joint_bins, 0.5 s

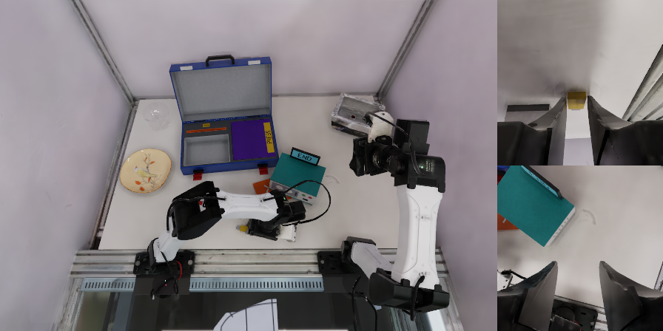R joints -9 58 78 -69 -17 -18, 221 -302 285, 68 19 -71, 26 -96 -1, 43. L joints -75 121 84 -65 -5 25, 112 17 17, 3 21 -98, -98 17 1, 19. Camera -179 -3 962, 50 3 -86, 0 -100 -3

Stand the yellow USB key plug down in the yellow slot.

128 128 128 128 128 128 133 152 84 116 131 114 121 0
